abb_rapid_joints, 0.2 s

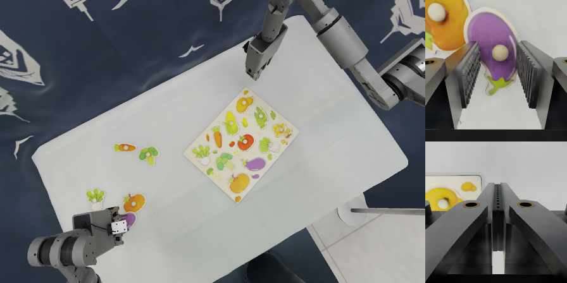R joints -36 86 92 -59 21 109 -2, 584 -233 70, 0 1 -100, 32 -95 -1, 0. L joints 48 108 -95 -100 -10 131 81, 394 308 23, 2 -12 -99, -95 31 -6, 30. Camera 312 63 838, 20 -11 -97, -49 -87 0
T_ROB_R: MoveAbsJ [-35.5,86.1,92.1,-59.3,21.0,109.5,-1.7], vmax, fine, tool0;
T_ROB_R: g_MoveTo 0.0;
T_ROB_L: MoveAbsJ [47.9,107.6,-95.2,-99.7,-9.5,131.2,80.9], vmax, fine, tool0;
T_ROB_L: g_MoveTo 29.7;

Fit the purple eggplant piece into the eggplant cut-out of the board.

T_ROB_R: MoveAbsJ [-35.5,86.3,92.0,-59.4,20.9,109.5,-1.4], vmax, fine, tool0;
T_ROB_L: MoveAbsJ [48.8,107.6,-95.2,-100.1,-9.7,131.0,81.4], vmax, fine, tool0;
T_ROB_L: g_MoveTo 31.9;
